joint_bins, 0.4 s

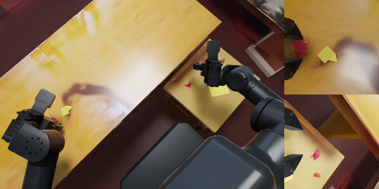R joints 33 -25 -17 -116 -76 34 -58, 267 -466 -122, 29 -36 -88, -71 -70 5, 55. L joints -53 40 -62 -101 -33 72 -86, 504 219 35, 16 1 -99, -93 -33 -15, 43. Camera 198 21 904, 16 -16 -97, -69 -72 0

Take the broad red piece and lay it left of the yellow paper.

93 146 136 205 176 70 162 131 127 123 123 139 128 127 129 72
